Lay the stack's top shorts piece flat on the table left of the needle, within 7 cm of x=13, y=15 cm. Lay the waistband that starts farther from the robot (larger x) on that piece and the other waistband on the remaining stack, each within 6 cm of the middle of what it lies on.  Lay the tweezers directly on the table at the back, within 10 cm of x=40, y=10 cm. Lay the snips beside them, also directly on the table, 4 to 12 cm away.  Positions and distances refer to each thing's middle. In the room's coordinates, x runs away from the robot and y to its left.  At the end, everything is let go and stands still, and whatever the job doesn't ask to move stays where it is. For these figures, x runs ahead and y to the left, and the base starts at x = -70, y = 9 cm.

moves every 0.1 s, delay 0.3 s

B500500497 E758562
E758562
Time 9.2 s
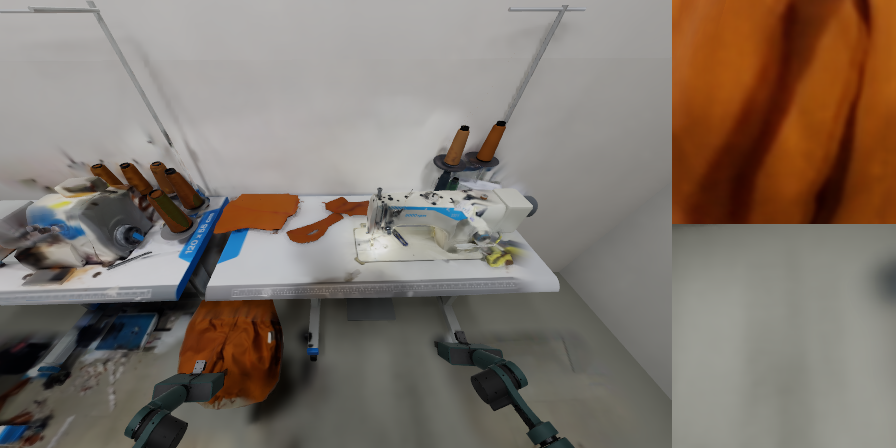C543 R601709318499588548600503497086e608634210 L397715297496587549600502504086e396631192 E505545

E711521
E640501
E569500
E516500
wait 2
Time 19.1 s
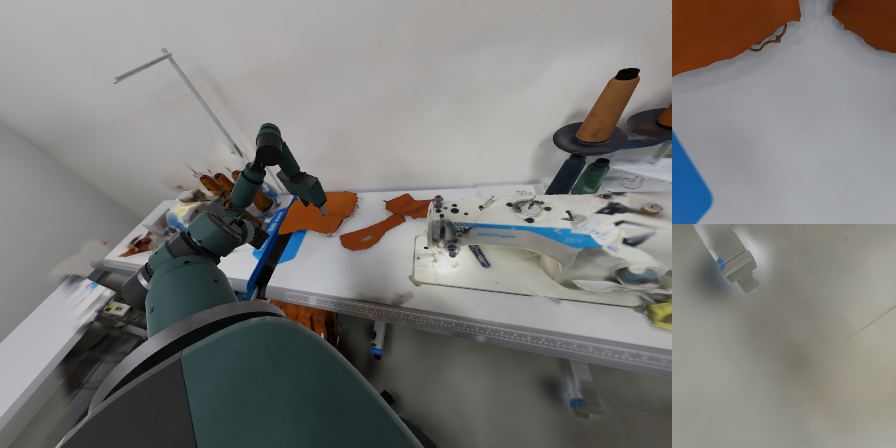C545 R626710213536588532563503423086e550635138 L449619384501600508570505428083e395594362 E552556

L558516522497531501500
L556523521497529500500
L552531520497527500500
L550535518497526500500
L548539517496525500500
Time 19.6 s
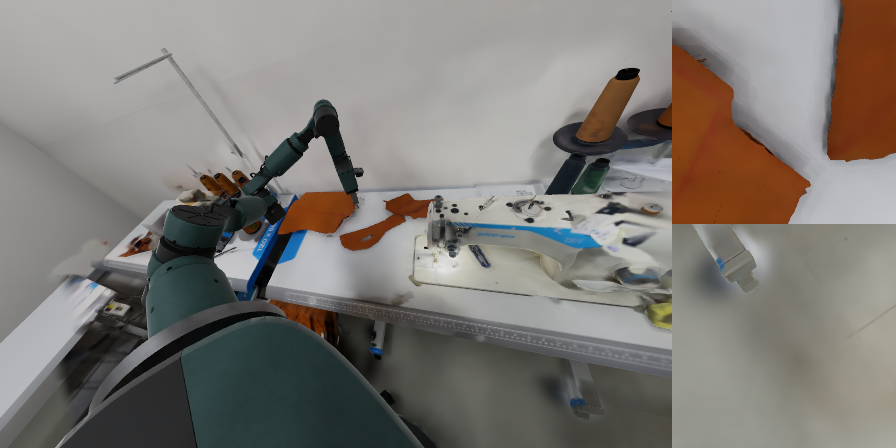C545 R626710213536588532563503422086e549635138 L480625397500600501513501401085e418583374 E552556

L547540517497524499500e557501488
L533535511498516499500e543505486
L520531504498509500500
L509516502499504500500
L503502500
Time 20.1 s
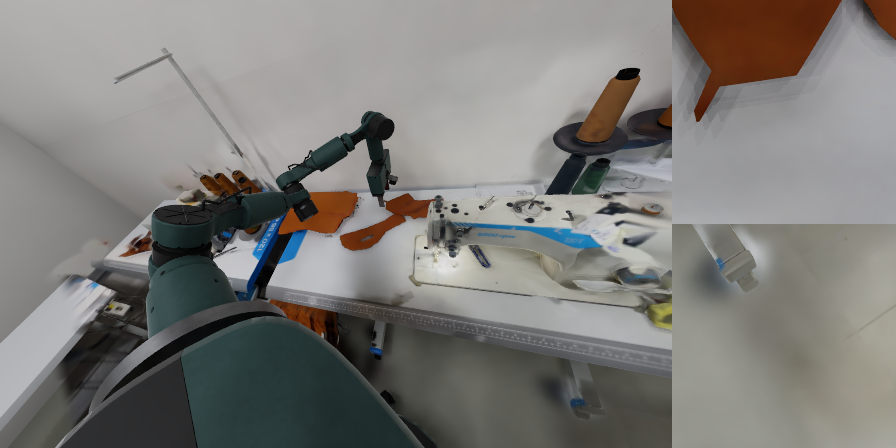C545 R626710213536588532563503422086e549635137 L503644407499600496468496406085e442584372 E552556

L500500500
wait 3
L498509502500499500500
L495518504500497500500
L496518502
L499515500
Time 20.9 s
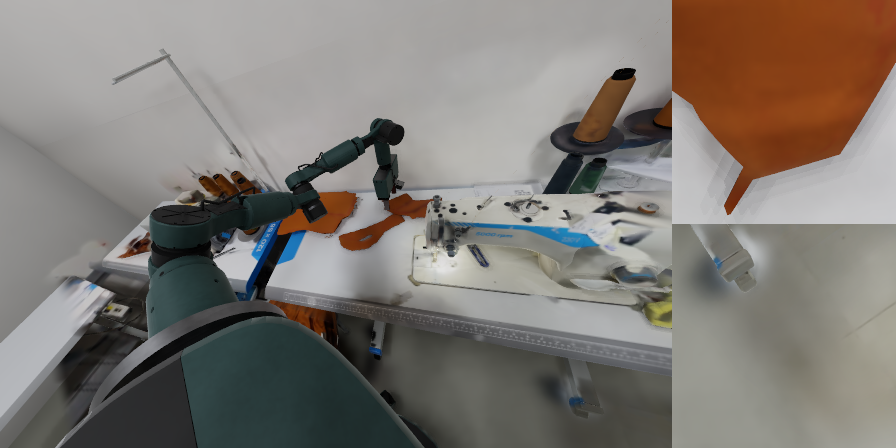C546 R625706214536588532563503422086e549631139 L508648410499600495461495408085e449580371 E552556

L500511500e504509494
L500508500e504509494
L500504499500500500460
L500501500500500500460
L500500500500500500460
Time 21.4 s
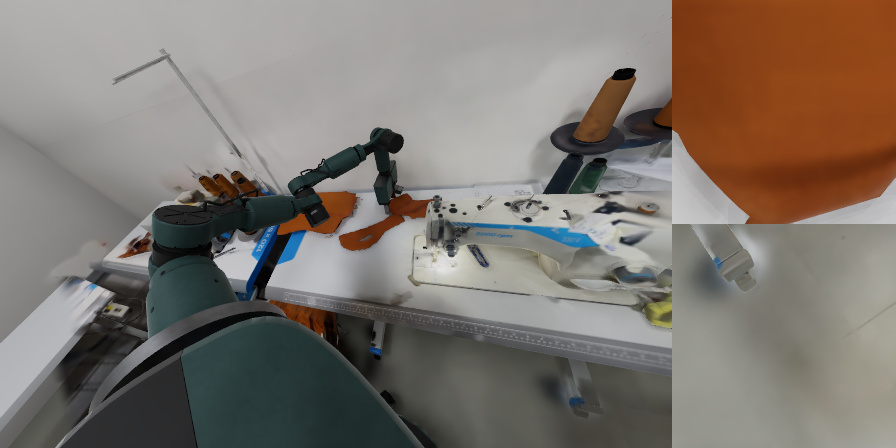C546 R625706214536588532563503422086e549631139 L507655411500600495463495407085e450583369 E552556

L500500500500500500460
L500500500500500500460
L500500500500500500460
hold
L500494500
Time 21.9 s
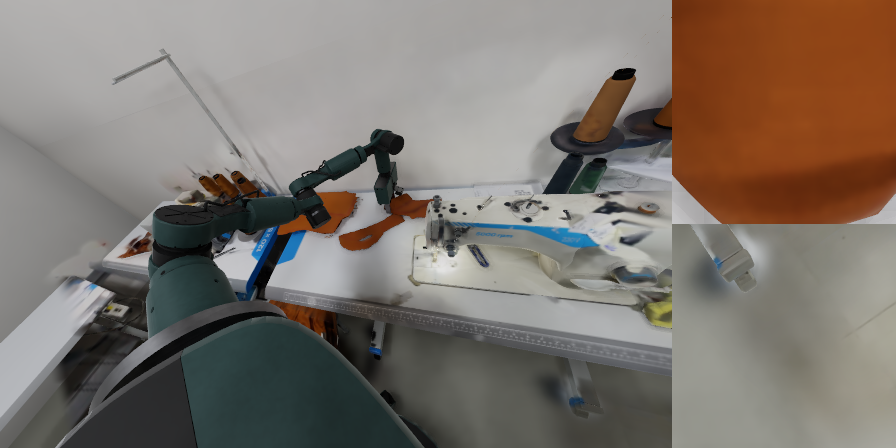C546 R625706214536588532563503422086e549631139 L507656411500600495463495407063e450584369 E552556

L500488500
L500476500
L500465500
L500479501
L500495501e503503498
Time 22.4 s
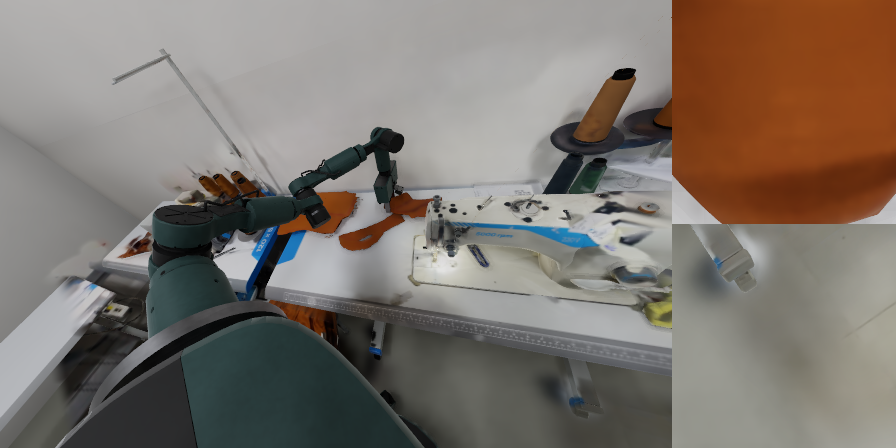C546 R625706214536588532563503422086e549631139 L507653410499600495462495407063e450584369 E552556

Le503504497
hold
hold
hold
L480497503501499500490
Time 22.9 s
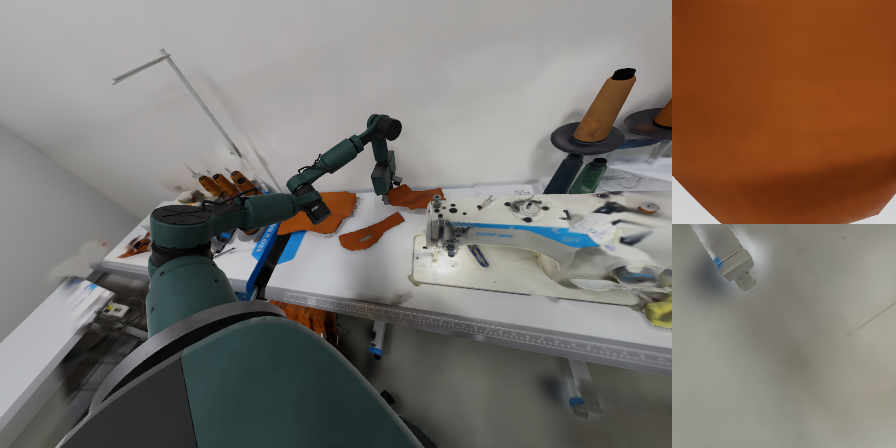C545 R626710213536588532563503422086e549635137 L507649410500600495464495407063e449586369 E552556

L460493507
L445492510501498500490
L437491512501497501490
L435492512501497501490
L435494511e450507497
L435498511501498500490e451506493
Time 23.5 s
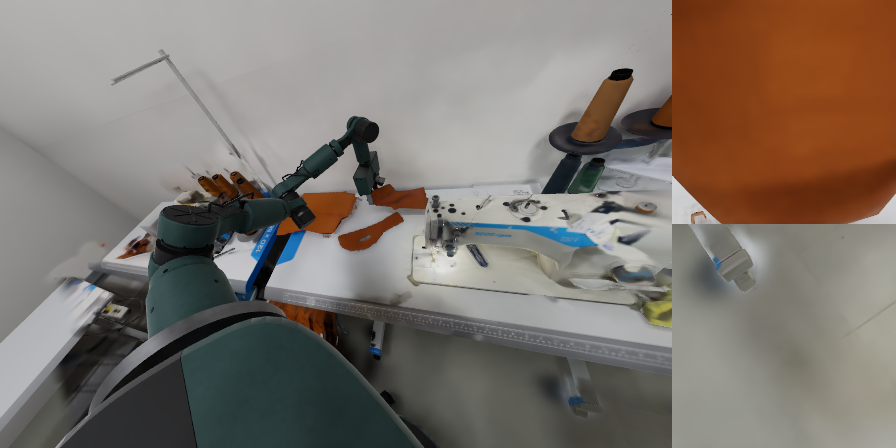C546 R625706214536588532563503422086e549631139 L489641414500600497465497406063e433586372 E552556

L436500511501497500490
L435502511501497500490
L435503511
L435505510501498501490
L435506510501497500490
